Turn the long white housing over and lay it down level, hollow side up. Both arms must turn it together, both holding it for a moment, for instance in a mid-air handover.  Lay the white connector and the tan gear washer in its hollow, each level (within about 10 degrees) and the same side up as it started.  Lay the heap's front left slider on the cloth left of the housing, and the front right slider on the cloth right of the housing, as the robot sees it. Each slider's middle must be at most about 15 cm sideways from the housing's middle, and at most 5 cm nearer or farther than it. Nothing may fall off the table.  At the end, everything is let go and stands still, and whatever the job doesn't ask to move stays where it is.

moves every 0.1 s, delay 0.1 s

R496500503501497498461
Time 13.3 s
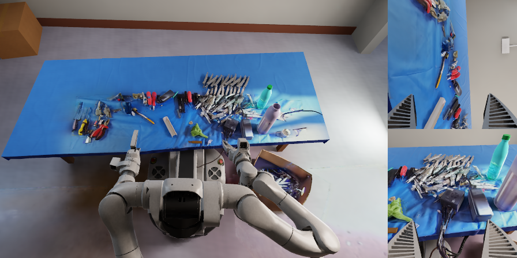C561 R559782385501564577600500498119e610730255 L427779389499538593504408538119e441741224

R493500506501494496461
R482502512502487490480
R475501519503481485500e514501539
R463504523504473480474e516498553
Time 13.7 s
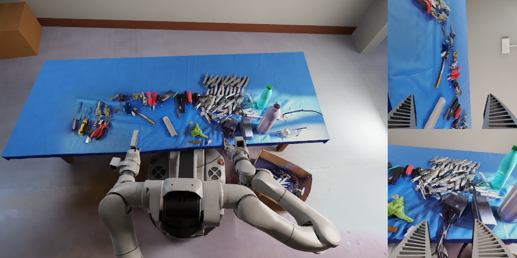C561 R556782389498562579599490510078e613728262 L427779389499538593504408538119e441741224

R459501530506469477473
R455504529505467475489
R454506528505466474500
R455507526506466474500
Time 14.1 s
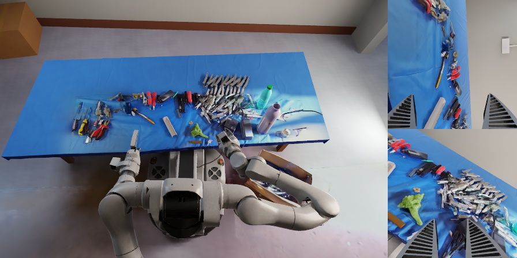C561 R540782401483559579578458547051e618725284 L427779389499538593504408538119e441741224

R457508525506467474500
R455496536510463471500e487549565
R446490547513455465500e483548574
R435490552514448460500e478544583
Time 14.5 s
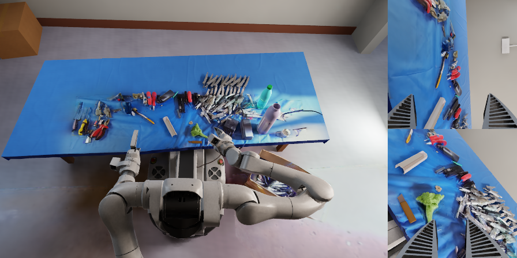C561 R530790403473562573551445566051e618727297 L427779389499538593504408538119e441741224

R424488556516441455500e473536595
R418489556517436449500e468527606
R416492554519432444500e461518615
R417498549521428438500e454508623
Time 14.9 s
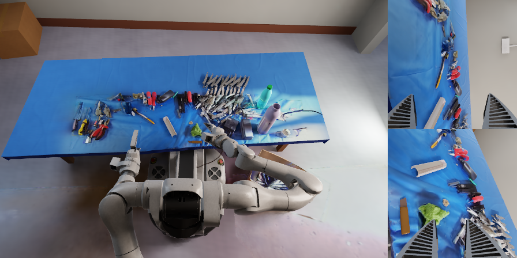C561 R517791412459563567518434573051e614738306 L427779389499538593504408538119e441741224

R422506545523427434500e445497628
R430514541524427431500e437486630
R440519540525430432500e428475626
R450519538524435438500e422464614
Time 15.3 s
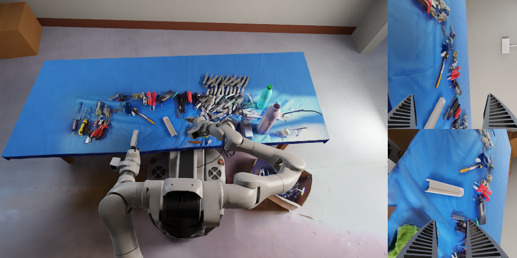C561 R493793421451572549452431554051e603742331 L427779389499538593504408538119e441741224

R455516535521443447500e419457596
R457512528517450456500e418454577
R455507521513457466500e418456557
R461502513509468477500
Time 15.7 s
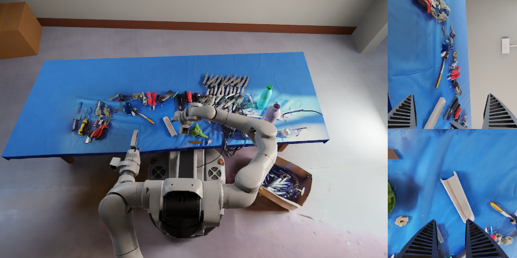C561 R476801431472588538404475488051e577731363 L427779389499538593504408538119e441741224

R468504507506475482500
R478505504503483487500
R485503502502489492500
R495502501501495496500
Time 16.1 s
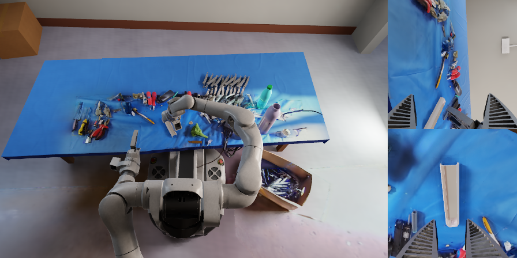C561 R464803435481591536410498457051e556721372 L427779389499538593504408538119e441741224

Re498493502
R502502500e501494501
hold
hold
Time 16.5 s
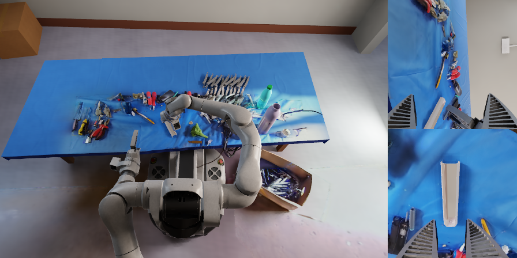C561 R464803435482591536411500455051e554719373 L427779389499538593504408538119e441741224

hold
hold
hold
hold
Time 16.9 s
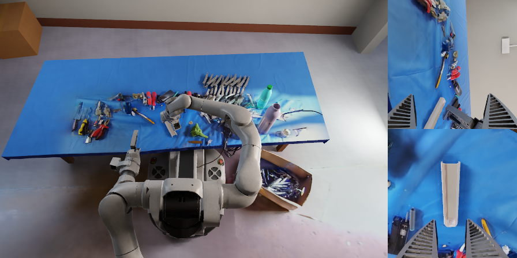C561 R464803435482591536411500455051e553719373 L427779389499538593504408538119e441741224

R500506501
R499511501
R500522501
R500531499
R500528498
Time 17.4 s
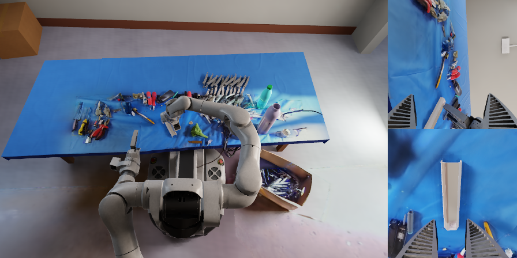C561 R464808436482591537411501455051e553721372 L427779389499538593504408538119e441741224

R500520497
R500511498
R500506498
R500503499
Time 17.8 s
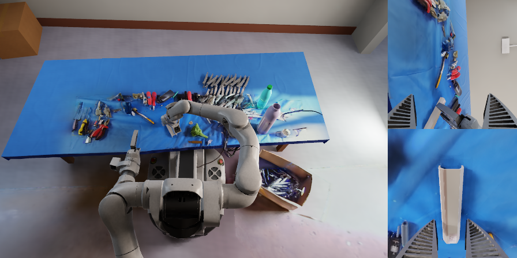C561 R463814436482591536411500455051e552724372 L427779389499538593504408538119e441741224

R500503499
R501503499
hold
hold
hold
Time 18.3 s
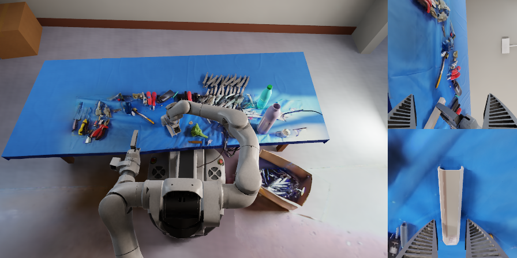C561 R463815436482591536411500455051e552725371 L427779389499538593504408538119e441741224

hold
R500500500501500500472
R500500500501500500472
R501500500500500500488
R501500501500500500493
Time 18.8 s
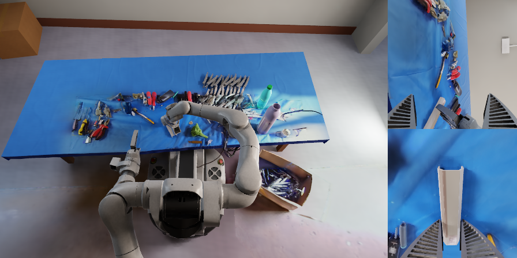C561 R463815435482591537411500455031e552725371 L427779389499538593504408538119e441741224

R501500501500500500493
R500500500500500500493
hold
hold
R500492500 L502500502501501500460
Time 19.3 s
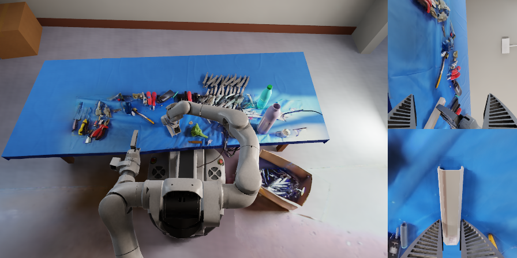C561 R463815436482591537411500455031e553725371 L427779389499538593504408538119e440741224

R500484500 L504501503501503499460
R500469500499501505490 L508501506502505499461e466503500
R498456502499503511490 L511502509503506499486e457504501
R501461503497506520490 L515503512505509498494
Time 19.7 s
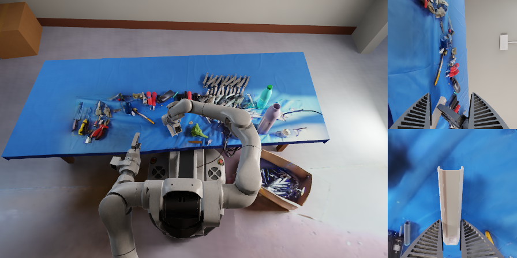C561 R464810434479591535411497455031e558724371 L429779391504536593504407536063e434742225

R502470503495508527490 L518503515506511498500
R508480502494511532490 L524503520507515497500
R509482501493512534490 L527503523509517496500
R512485501492512534490 L530503526510518497500
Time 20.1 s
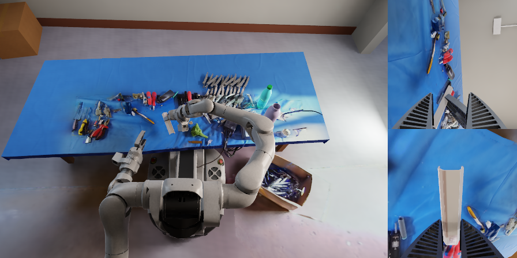C561 R464799433449579533415459466031e579728363 L437780397521527594505404526059e419748231

R513484502493512535490e545533450 L532504527511520496500
R514485502493512534490e535533450 L530503526511519496500
R514489499492511533490 L527503525510518497500
R513488499492511534490 L524501521508515497500
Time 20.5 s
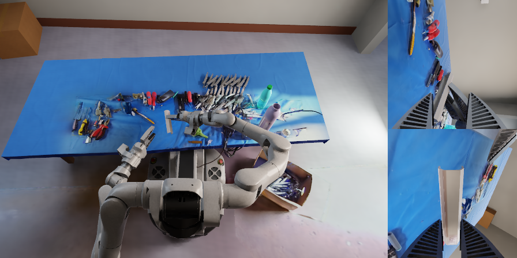C561 R467793431421549535442420482031e596740345 L449782406546512588504401511059e404758247

R513486502492512534490 L520500519507513498500
R513488503493511531490 L516500515506510498500
R511488503494510528490 L512501512505508499500
R508491504496507520490 L508500508503506499500
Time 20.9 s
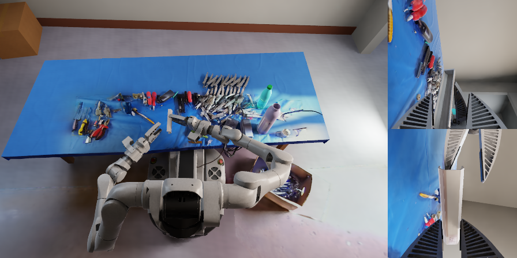C561 R471788429411513544483401497031e599750331 L457783412560502580501400502059e396763262

R504493504497505513490 L506500506502504500500
R502492506499503506490 L504499503
R502492507
R502491508e497504499
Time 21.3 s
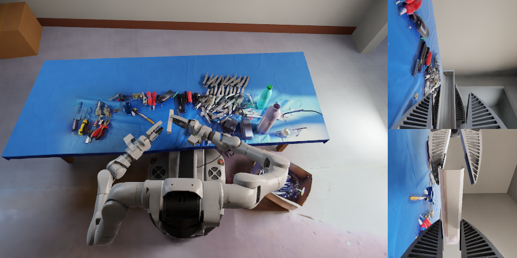C561 R471788428412502547498400502031e598754327 L459783414563500577500400499059e394764268

R502491508e497504499
R501496504
R501496503
R500495503
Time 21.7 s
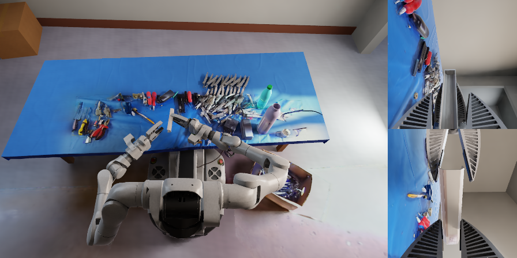C561 R472787430413501549499400501031e598755327 L459783414563500577500400499059e394764268

R500496503
hold
hold
hold
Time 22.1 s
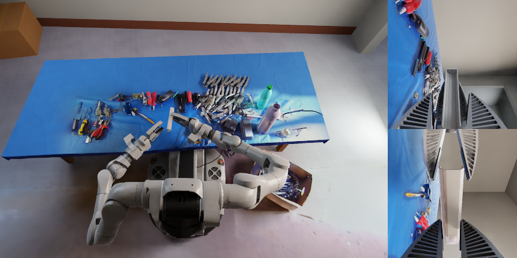C561 R472786430413501549499400500031e597755327 L459783414564500577501400499059e394764268

hold
L505500502
L510500505
L518500510
L525499514
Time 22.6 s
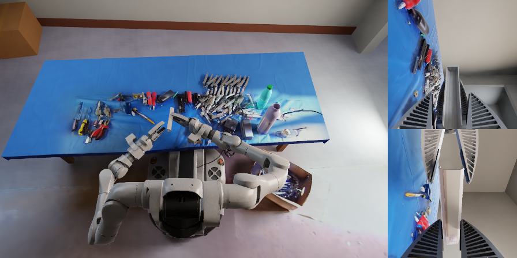C561 R472786430413501549499400500031e597755327 L463784414564500577501400500059e395766269

L520497512
L512495510
L505497506
L500498503
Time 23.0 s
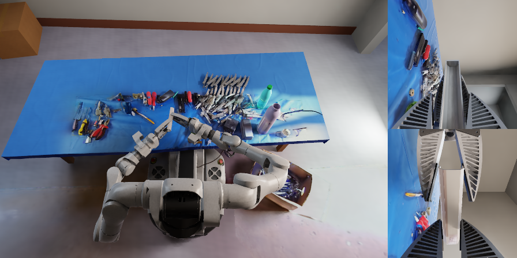C561 R472786430413501549499400500031e597755327 L471783418564500577501400499059e398769272

L498500502500500499470
L498500502500500499470
L499499501500500500486
L499499501500499500492
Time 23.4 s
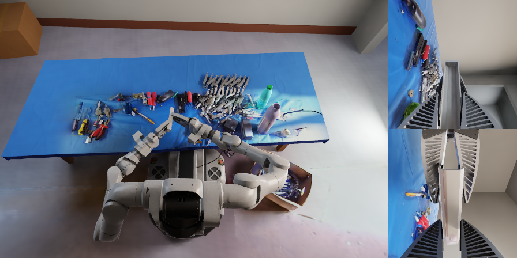C561 R472786430413501549499400500031e597755327 L470783418564499577500400499038e399769272

L499499500500499500492
L499499500500500500492
hold
hold
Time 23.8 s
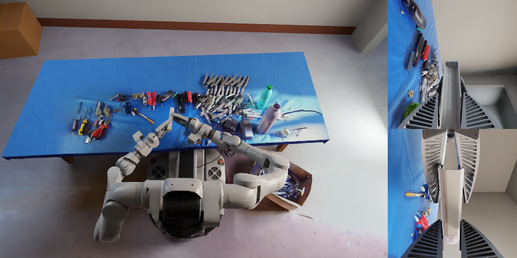C561 R472786430413501549499400500031e597755327 L470783418564500577500400499038e399769272

hold
hold
R500500500500500500532
R500500500500500500532
R501500500500500500521
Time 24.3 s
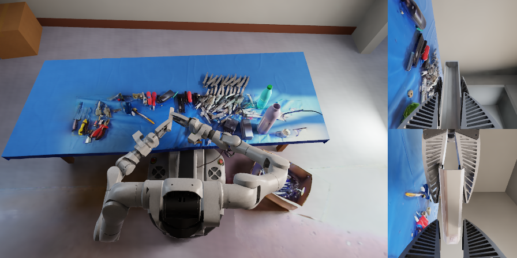C561 R472786430413501549499400500050e597755327 L470783418564500577500400499038e399769272

hold
hold
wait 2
R506500498
R513500496
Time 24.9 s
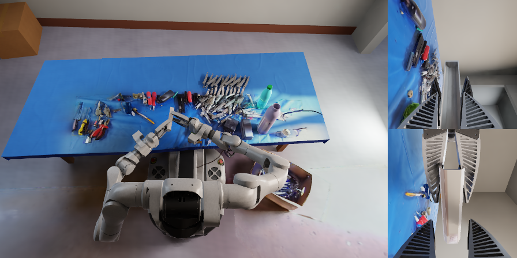C561 R473786430413501549499400500061e598754327 L470783418564500577500400499038e399769272

R527501491501498498488 L501502500501500503490
R539502487501497495488 L500504499501500507490
R540504487503492488494 L499508499502501517490
R534503489506488482500 L498512498503501525490
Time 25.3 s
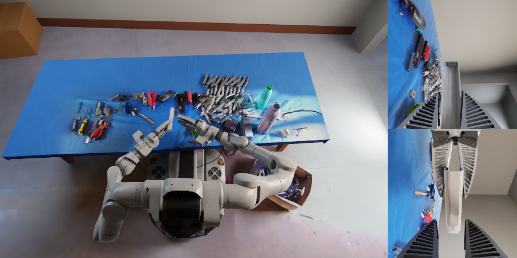C561 R483787425411505545494400500048e604749324 L471784418564504576508400498038e398768272

R530503492508485477500 L499513497504501530490
R528503492509483474500 L499514497505502533490
R528501492510482473500 L498513497505502534490
R528500492510482473500 L499513497505502535490
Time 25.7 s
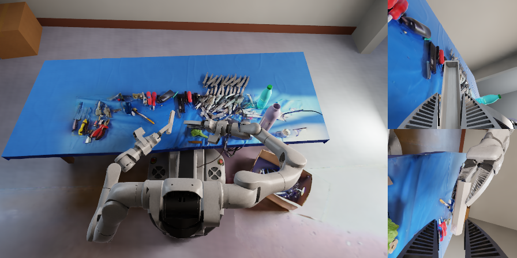C561 R495791418409533525463408486048e608739328 L471791417559527576550414491038e393765272

R527500492509482474500e494482527 L500512496505503534490
R526500492509482473500e490483529 L500510497505503534490
R524504488508481473500 L500511498505503534490
R524502489509481474500 L500509499506503534490
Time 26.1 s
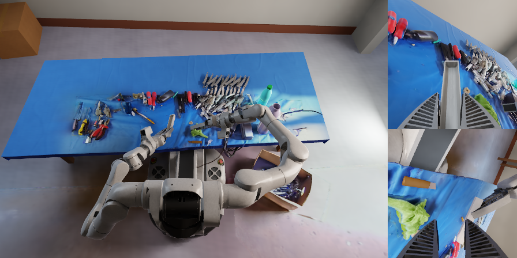C561 R506794413424564508438431464048e606731339 L470800415543548577585449485038e388763278

R523500491509481474500 L499508499506503532490
R524503488509481473500 L498506500505502530490
R524506486508480473500e484469527 L498513502504502522490
R525507486508480472500e486456526 L498519505504501514490
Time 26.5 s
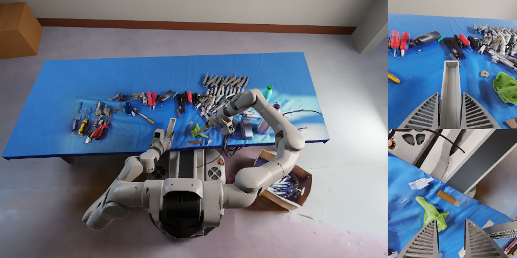C561 R516796408452588499430461440048e600722350 L470807413522557579597491480038e388765290

R524501493510481474500 L497522503502500507490e508507498
R522498496510482476500 L498518502e508506492
R518511496507486481500 L501512499
R512518499506489486500 L501504498
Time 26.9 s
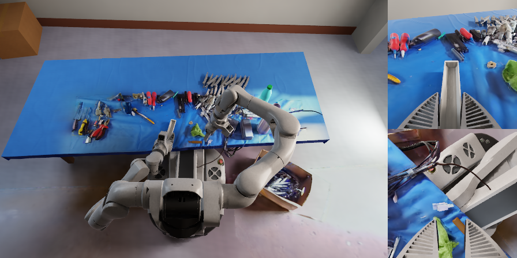C561 R526800403486599501439492421048e595708359 L469814415517557580598501478037e390767292

R508523497503494492500e492491506
R503520497501498497500e497490503
R499507504
R500502502 Le504503496
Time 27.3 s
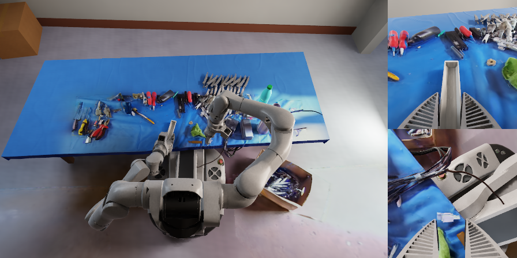C561 R528808402495600504445501417048e592704361 L469815414517557580598501478037e390767291

R501502500 Le504503496
R502502499
R502502499
R502502499
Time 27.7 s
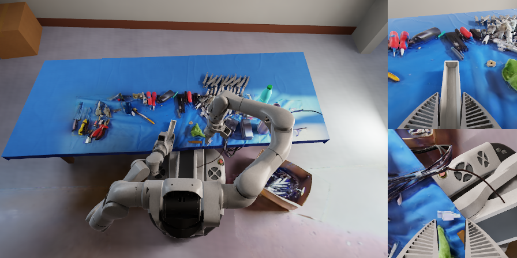C561 R528808402495600504445501417048e592704361 L470815414517557581598500479037e391767290

hold
hold
hold
R500508499 L500500500500500500516
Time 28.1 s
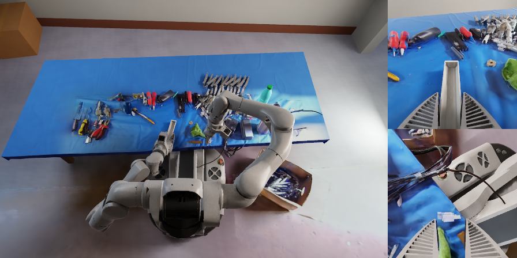C561 R528808402496600504445501417048e592704361 L469815414517557580598501479037e391767290

R500516498499499500500 L500500500500500500516
R501522498 L500500500500500500511
R500523496e498498502
R499514497e498488502 L499494499
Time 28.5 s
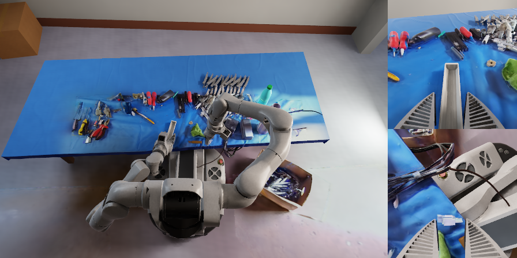C561 R528814401496600503446500416048e591706361 L469815414517557580598501479050e391768290

R497499505 L499488497
R498497505 L500476492e510507492
L500467489e516510490
Re498486502 L502472490
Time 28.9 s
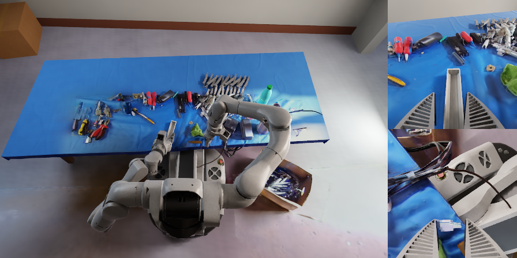C561 R528816401496600503446500416048e591703362 L468807413517557581598501479050e393769289

Re497483502 L502481494
R496495505 L501490498
L501496500
hold
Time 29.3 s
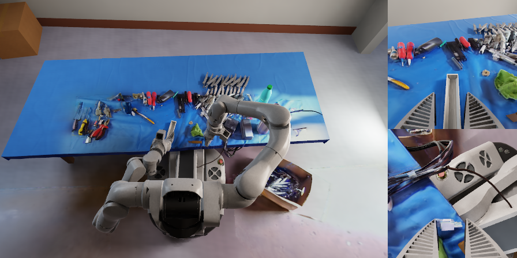C561 R528816402495600504446500416048e590700362 L468801410517557580598501479050e396771287

hold
hold
hold
hold
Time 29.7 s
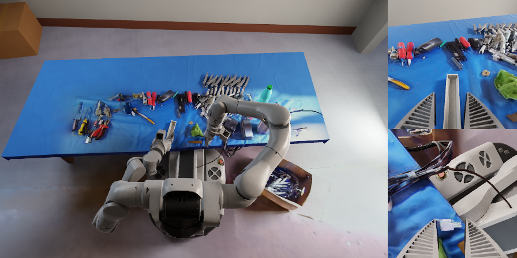C561 R528816402496600503446500416048e590699362 L468801410517557580598501479050e396771287

hold
hold
hold
R501500500500500500479 L494498498500499498500
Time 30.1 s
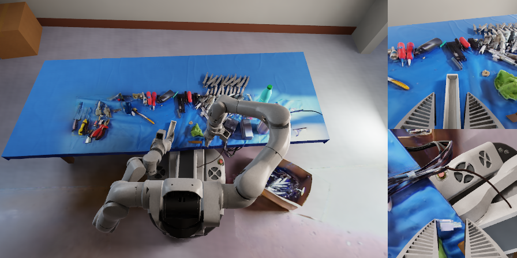C561 R528816402496600503446500416048e590699362 L468801410517557580598501479050e396771286

R501500500500500500479 L488495495500497496500
R501500500501500500492 L474492488500494491500
R500500500501500500493e498490501 L463489482500492487500
R500500500500500499493e496488502 L454488475500490484500
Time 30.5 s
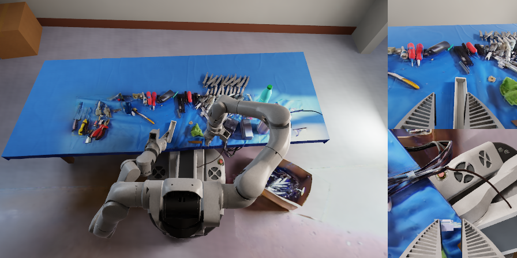C561 R528816402495600504445500416035e590699362 L460796409517554582599492485050e394767277

L450488471499488481500
R500493500 L446488469498488480500
R501486500 L445488470499488480500
R497469502 L444487472499487481500
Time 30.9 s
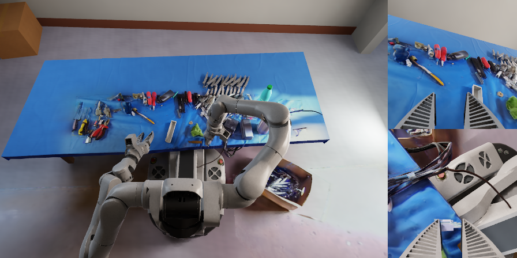C561 R528815401496600503445501416035e589695363 L438787401517549586594467500050e395753250

R492455504501499501490e495467498 L442488473499486481500
R477456512501496501490e483466505 L447488477499487483500
R470466516501494500490 L452490479499489485500e511472476
R456485520501491499490 L466493485500493489500e504478484
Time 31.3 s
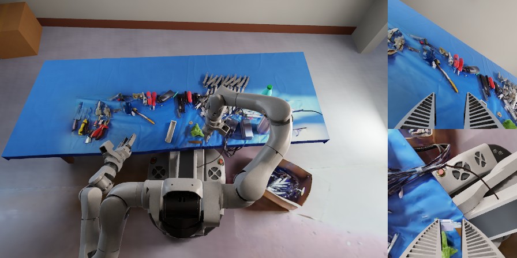C561 R523801403495600502447499415035e585687364 L416779392515545588581444515050e404742233

R442496526502489500490 L477498490500495493500
R435506522500488500490 L489500495500497497500
R434509520500488500490e431506516 L495501498
R433510520500488500490e428507510
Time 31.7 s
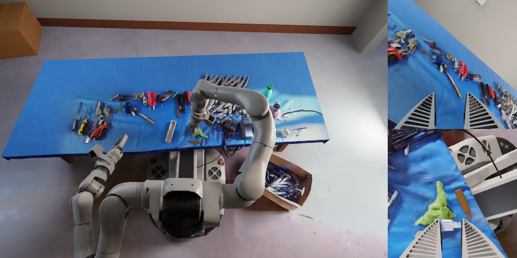C561 R502800414495600503460501409035e565687371 L409778389513544589575437520050e405737229

R436511523500488499490
R441512520500490499490
R446512516500491499490
R462509510500493500490
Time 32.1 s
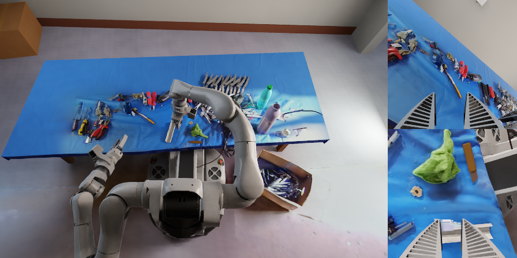C561 R479803424495600502473501404035e539692373 L409778389513544589575437520050e405737229

R473506504500495500490
R488504502
R494503500
R499502500
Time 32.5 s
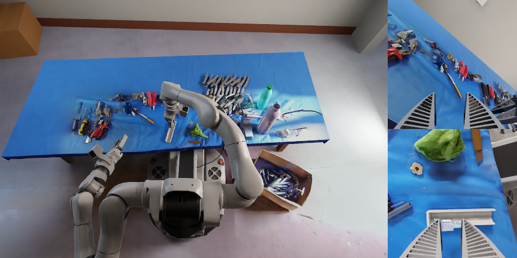C561 R470804426495600501478500403035e527698371 L408778389513544589575437520050e405737229

hold
hold
hold
hold
hold
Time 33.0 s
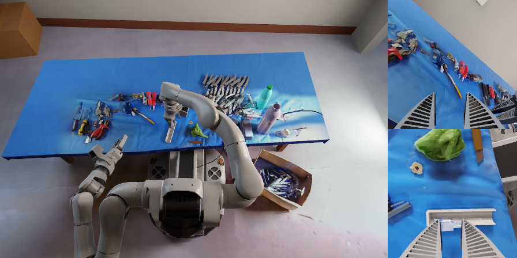C561 R470805426495600502478500402035e527699371 L408778389513544589575437520050e405737229

hold
R500506499
R500512499
R500521499
R500526499
R500521499
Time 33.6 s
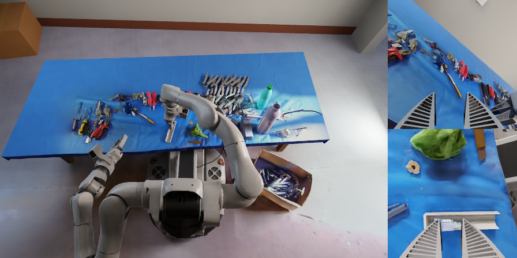C561 R470810425495600501478500402035e527702371 L408778389513544589575437520050e405737229

R500513500
R500506501
R500502501e503505501
Re503504501
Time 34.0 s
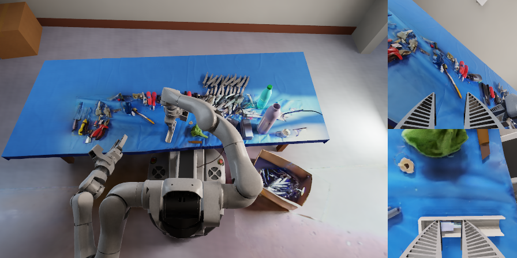C561 R470815426496600502479501402035e526706371 L408778389513544589575437520050e405737229

R497500497
R496499496
R496499496
R496499496
R496499496
R496499496
R496499496
R496499496
R496499496
R496499496
R496499496500500501514
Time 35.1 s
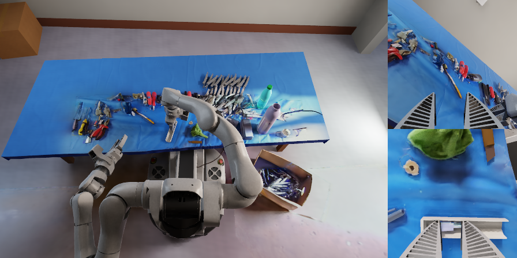C561 R471815427496600503479502402035e527707371 L408778389513544589575437520050e405737229

R496499496500500501512
R496499496499500501508
R495497498
R496498499
